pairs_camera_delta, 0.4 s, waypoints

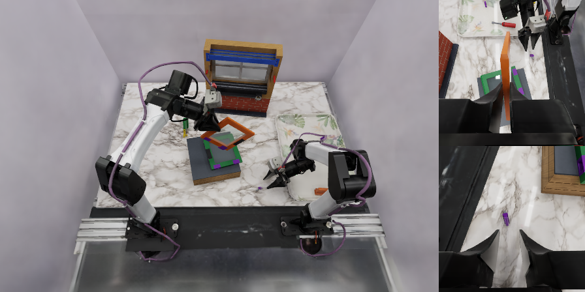R 201 153 957, -84 46 30, -29 -84 45, 32. L -4 -68 803, 89 26 37, -1 84 -55, 10. Camera 949, 0 -50 -87

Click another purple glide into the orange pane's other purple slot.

R: position x=+5 y=+9 z=+1 rotation rx=-1.4 ry=+0.7 rz=-1.9 grip=-1 | L: position x=+0 y=+0 z=+0 rotation rx=-0.1 ry=-0.1 rz=+0.0 grip=-10
